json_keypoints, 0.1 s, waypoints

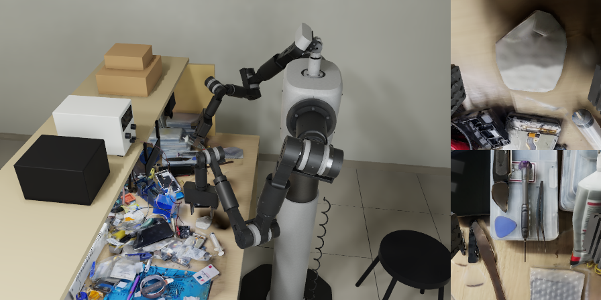R 514 -228 135, 43 9 -90, 20 -98 -1, 79. L 400 216 60, 0 -1 -100, -99 14 -1, 80. Camera 111 1552 1314, 12 -82 -56, -99 -14 0
{"right": {"points": [462.2, -239.6, 242.9, 504.1, -179.8, 135.6, 523.9, -276.8, 135.0]}, "left": {"points": [399.1, 216.5, 180.3, 350.2, 222.5, 60.0, 449.2, 208.5, 60.6]}}

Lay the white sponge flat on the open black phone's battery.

{"right": {"points": [462.8, -239.0, 243.0, 503.7, -179.3, 135.1, 523.7, -277.0, 134.7]}, "left": {"points": [397.2, 212.2, 171.7, 347.8, 221.6, 51.8, 445.8, 201.7, 51.6]}}
